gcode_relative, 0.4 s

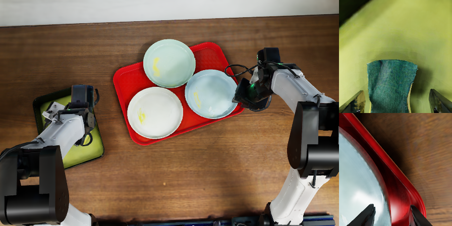R 395 -218 28, 12 27 -96, -43 -85 -29, 32. L 326 326 32, 22 46 -86, 91 -42 1, 61. Camera 26 25 889, 37 -1 -93, -4 -100 0

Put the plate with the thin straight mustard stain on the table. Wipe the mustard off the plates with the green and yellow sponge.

T1 G91 G1 X-0.6 Y0.6 Z0.1 A0.0 B0.1 C0.1 S31.1
T2 G91 G1 X-0.4 Y0.1 Z-0.7 A0.0 B-0.1 C-0.1 S60.4
